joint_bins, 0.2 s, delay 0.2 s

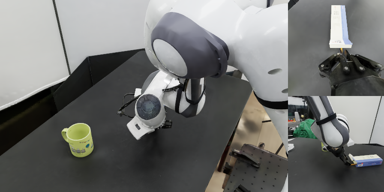R joints 12 39 -35 -126 -105 172 -22, 487 -246 27, 23 -56 -80, -92 -38 0, 17. Camera 147 381 751, 42 -66 -63, -85 -53 0

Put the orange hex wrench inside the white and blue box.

143 137 131 123 132 96 144 50
